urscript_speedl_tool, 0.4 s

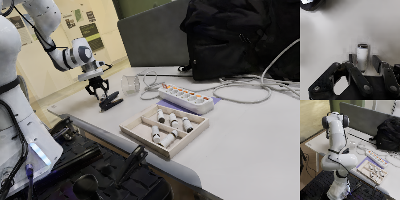R -399 353 1086, 0 100 -1, -99 0 -11, 50. Camera 373, -11 38 92, 96 29 0

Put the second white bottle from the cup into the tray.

speedl(in_tool([0.000, 0.000, 0.001, 0.00, 0.00, 0.00]), a=5)
rq_move(122)
